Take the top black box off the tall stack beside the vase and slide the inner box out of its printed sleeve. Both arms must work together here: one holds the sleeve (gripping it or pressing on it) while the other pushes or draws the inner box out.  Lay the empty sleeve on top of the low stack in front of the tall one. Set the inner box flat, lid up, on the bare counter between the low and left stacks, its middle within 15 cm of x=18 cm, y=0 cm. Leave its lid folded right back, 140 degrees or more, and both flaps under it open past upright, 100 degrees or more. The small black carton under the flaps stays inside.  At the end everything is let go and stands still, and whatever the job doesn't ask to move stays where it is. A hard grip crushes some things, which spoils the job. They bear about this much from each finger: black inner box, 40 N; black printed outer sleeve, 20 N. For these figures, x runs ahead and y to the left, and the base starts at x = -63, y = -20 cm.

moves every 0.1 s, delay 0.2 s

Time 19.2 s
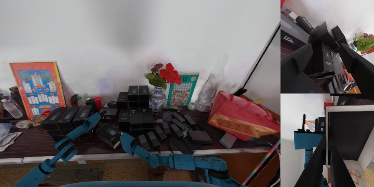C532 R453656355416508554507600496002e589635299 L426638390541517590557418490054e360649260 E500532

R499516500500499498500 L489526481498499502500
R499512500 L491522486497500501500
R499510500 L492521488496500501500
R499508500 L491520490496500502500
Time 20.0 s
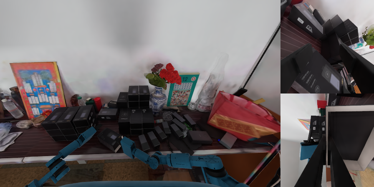C532 R453668355416510553509599495002e586633300 L418657376539525589561421495054e356650241 E500532

R500503500 L495509496498500501500
L497504498
hold
hold
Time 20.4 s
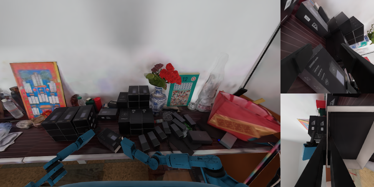C532 R453671355416510553509599496002e585633300 L415663374539529587563422498054e352648239 E500532

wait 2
L503501501
L505503503
R500500500500499501500 L506506504
L507507504
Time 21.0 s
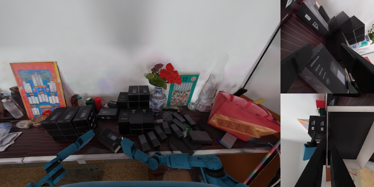C532 R453671355416510553509599496002e585633300 L415664374539530587562422499054e352648239 E500532

L505508502
L502508500
L500507500
L500506500e498499501
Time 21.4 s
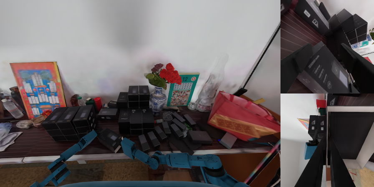C532 R453671355415510552509600496002e585633301 L417667375539530587562422499054e355650240 E500532

L500503500e497498502
hold
hold
hold
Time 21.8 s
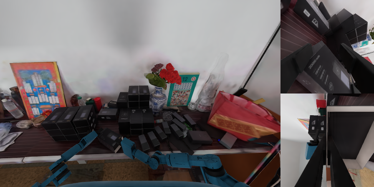C532 R453671355415510552509600496002e584633301 L418668375539529587562422498054e356650240 E500532

R500499500501500501500
R500499500502500502500
hold
hold
hold
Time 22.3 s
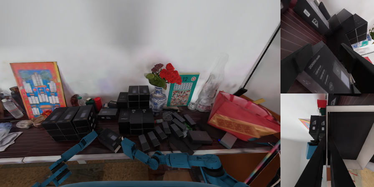C532 R453671355415508552507600497002e584633301 L418668375539529587562422498054e356650240 E500532

hold
hold
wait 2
R500499500500500501500
R501500500500500502500 L500501500
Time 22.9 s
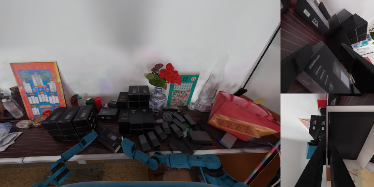C532 R453671355415507552507600497002e584633301 L418668375539529587562421498054e356650240 E500532

R504500497
R507499495501500501500
R512499493
R514500492 L500501499
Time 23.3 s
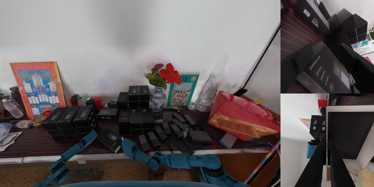C532 R454671355415506552506600498002e585633300 L418668375539529587562422498054e356650240 E500532

R518500490501501502500
R521500487
R524501485 L500501499e496497502
R526501485500500501500 L501501499e496497502
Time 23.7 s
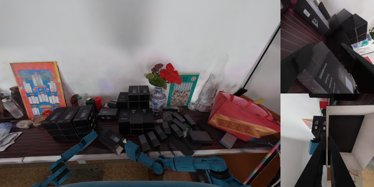C532 R459670351415504552504600499002e590635299 L418668375539529587562422498054e356650240 E500532

R528502484500500502500
R528502484
R527502484501500502500 L500501499
R527502484
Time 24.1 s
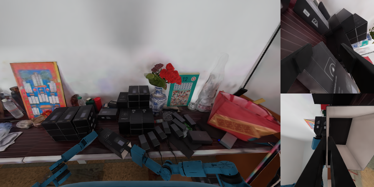C532 R469671345415503552503600500002e602638296 L418668375539529588562422498054e355649240 E500532

R527503484 L501501499
R527503484500500501500
R526503484501500502500e521498496
R524504485e519497496 L501500499
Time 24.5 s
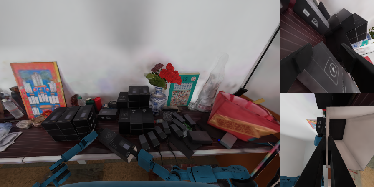C532 R481671337415500552501600501003e614639292 L418668375539529587562422497054e355649240 E500532

R520504487
R517502489
R512502493
R508501496500500501500
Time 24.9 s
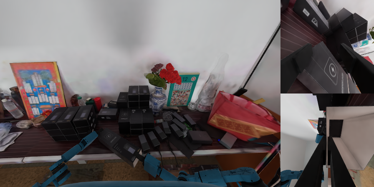C532 R490672331415499552500600502002e621639289 L418668375539529587563422498054e355649240 E500532

R503500498
R501501498
hold
hold
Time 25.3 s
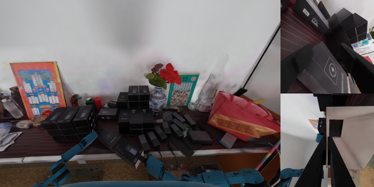C532 R493672330415498552500600503002e624638288 L418668375539529587563422498054e355649240 E500532

hold
hold
hold
hold
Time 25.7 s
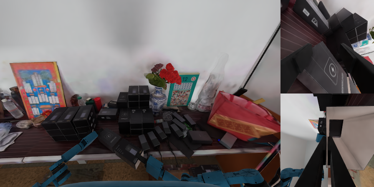C532 R493672330415498552499600503002e624639288 L418668375539529587563422498054e355649240 E500532

hold
hold
R501496499500501501500 L502500498
R503492499499502502500 L504499497
R504484498 L503497498
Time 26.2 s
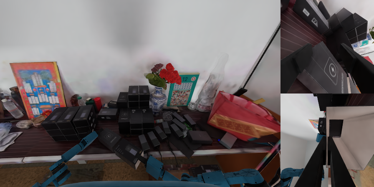C532 R493672329415498552499600503002e624639288 L419668375539529587563422498054e355649240 E500532

R505475498500502501500 L502495499
R507464499501502502500 L501493499
R507458498501502502500 L500490500
R508450503501504502500 L499488500500500499518e489493506
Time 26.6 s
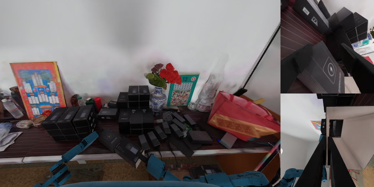C532 R495664328416496554497600503002e627639286 L419668374539530587563422499054e355649240 E500532

R508445507500506502500e509497497 L498487500500500497518e488493505
R505449521500512502500e493504497 L496486499500501491508
R502454532500517501500 L494486499499501486500
R502466541500520501500 L491490500497500486500
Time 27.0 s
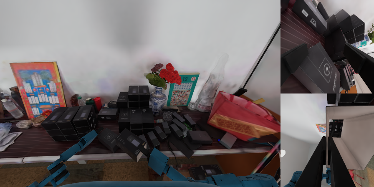C532 R498643331421493561495600505002e631638284 L419663373540528587559419499072e351647241 E500532

R504475548500522502500 L492492500496500486500
R507487553500521501500 L492497502495500490500
R509495554499520500500 L492501504493500493500
R511498553499520500500 L492501505493500494500
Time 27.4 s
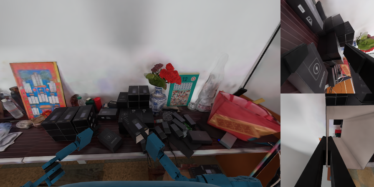C532 R500630350444492582496600507002e617643284 L417659373547523586540409502072e347645241 E500532

R510499551500518501500 L493500505493500495500
R508502543500514500500 L494503504494500496500
R506505536499512500500 L495505503495500497500
R503510528498507500500 L496509503495501498500
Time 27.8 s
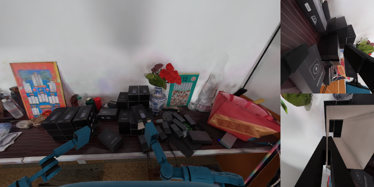C532 R505630372469493595498600507002e602643288 L413660375548527583532406512072e341640245 E500532

R499514522497503499500 L497512503496501499500
R500511515498502499500 L498509502
R499506509 L499506501498500499500
R500503504 L500503500
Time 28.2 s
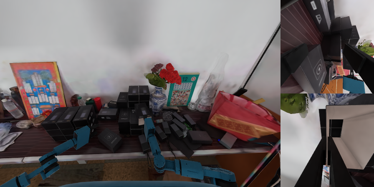C532 R506635384478496597499600504002e596642290 L412664376550531581530406518072e337637248 E500532

hold
hold
hold
R500500500499500500537 L500504500
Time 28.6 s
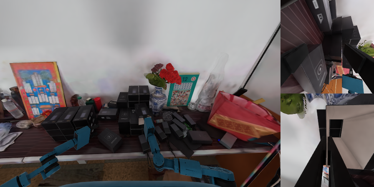C532 R506637386479497598499600503002e595641291 L412665376550532581529406520072e337637248 E500532

R500501500498500499537 L500508501
R500502500498500499526 L499518501
R500503500497500499510 L499526501499500499500
R500503500497500499500 L501526500499500498500
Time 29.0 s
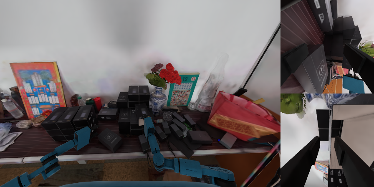C532 R507637386479498598500600502034e595641291 L412668377550532580528406520072e338637248 E500532

R500502500498500499500 L502524500499501498500
R500501499 L506514497
R500501498 L510504493499501498500
R501500492 L508491494501501498500
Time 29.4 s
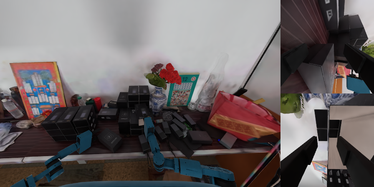C532 R507638386479501598501600500039e595641291 L412677377551532580526406521072e342640248 E500532

R503500487 L503481497502501498500
R503501485 L502477498502501498500
R503501485 L502477498502501499500
R503500483 L504477496503501498500
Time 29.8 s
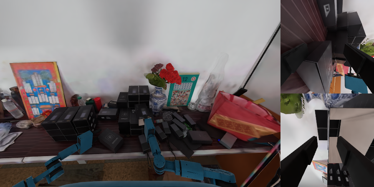C532 R507638383479501598501600499039e595642290 L416675374554530579524405520072e342641247 E500532

R504500481 L505476495504501497500
R504500477 L508476494505500497500
R505500475 L510475493506500496500
R504500481 L509482494504500496500
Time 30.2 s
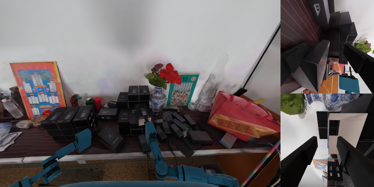C532 R509637375479501598501600499039e597645285 L417664373556524580521403514072e341640245 E500532

R503500488 L505489496503500498500
R501500495 L502495498
hold
hold
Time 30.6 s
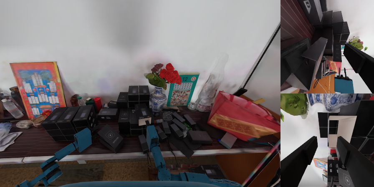C532 R510637368479501598501600499039e599647281 L420658371556517581517402509072e343642241 E500532

hold
R499500500499500499466 L503495499501499499500
R498500499499500497466 L505491497502499498500
R497499499501498495478 L511484493505498497500
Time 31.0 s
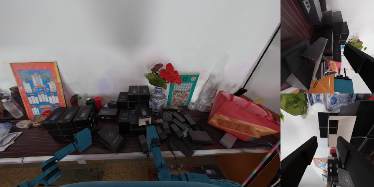C532 R510637368479501598501600499033e599647281 L421657371556517581517402509072e345643240 E500532

R495499499501497493493 L516479489508497496500
R495499500501497491500 L525480484510498496500
R493499499502496491500 L531482480511499498500
R493499499502496490500 L536487476513499503500
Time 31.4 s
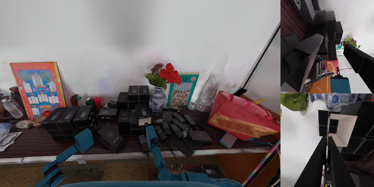C532 R509637367477502597508600500003e599647282 L425651368555509583513401502072e352648235 E500532

R493498499501496490500 L538490475516498508500
R493498500501496490505 L538495476517497514500
R493498500502496491505 L536498476517496518500
R493498499502496491505 L534501478517495520500
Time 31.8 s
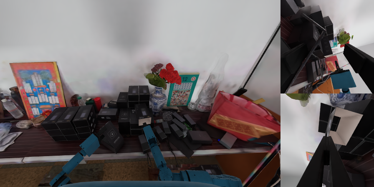C532 R506637367472504596522597503000e601645285 L439644359553493584519404480072e372656224 E500532

R494499499501496491505 L533503479517495522500
R494499499501497491500 L532506481516495523500
R494498499502497491500 L530508482515495524500
R494498499502496492500 L529510484515495525500
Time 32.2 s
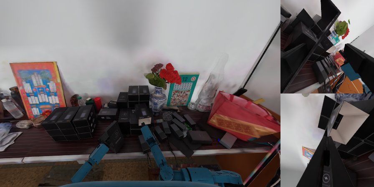C532 R503637366466506594537593507000e602643289 L456644348551487585553427457072e395657211 E500532

R494499500501497492500 L528512485514495525500
R494499500501497492500 L526515486513496525500
R494498499501497492500 L525517486512496526500
R495498499501497492500 L523521487511496527500
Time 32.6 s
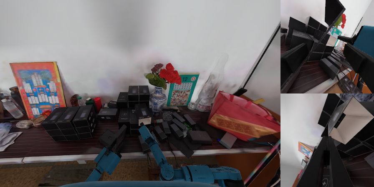C532 R501637366463508593547588511000e603641291 L467647342551486585575459448072e412655203 E500532

R494498499502496493500 L521523488510497527500e520491490
R494499499502497493500 L518525490510498527500e511494493
R495499500501497492500 L517526491510499526500
R495499500501497492500 L513526493509499525500
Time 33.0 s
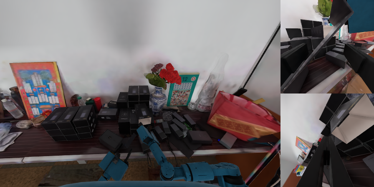C532 R498636366459511591557581516000e603638295 L478658336551493586586509449072e426649197 E500532

R495498499501497493500 L509526494508499524500
R494499499501496492500 L506527495508500524500e501499499
R494499500501496492500 L504528495508500523500e496501500
R490504502498491487500 L490519487504501513500
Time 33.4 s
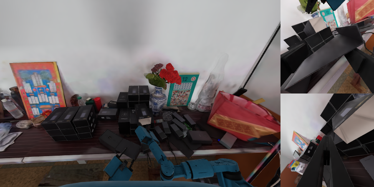C532 R495636365457514589565574520000e603635299 L483669333552501586575548454072e432646196 E500532

R486509503495485482500 L475510482500500504500
R484510505496484481500 L466504484498500499500
R483513505497483482500 L463499490497500495500e454505489
R476518502501481481500 L457488509494501488500e432515507
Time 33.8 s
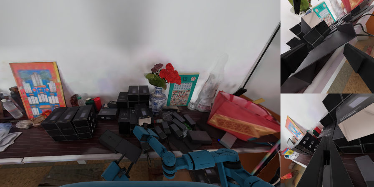C532 R490639366447529580575559528000e605626307 L478676327552506585566561456072e425647193 E500532

R471522501505480481500e490479516 L453480526490502482500
R469524499507480482500e484486510 L452477539488502484500
R468525498506481483500 L453479543486502486500
R471520499505483484500 L461484551484503492500
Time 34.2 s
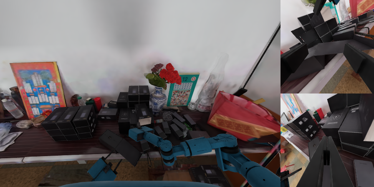C532 R481647366438542566578539549000e605615316 L460672331552506585575544451072e402651195 E500532

R474516500505485487500e477486508 L468490558481504498500
R475515500505486489500e477495502 L473490562480505502500
R475516498503487490500 L474491563479505504500
R477514500503489491500 L477493552476501512500
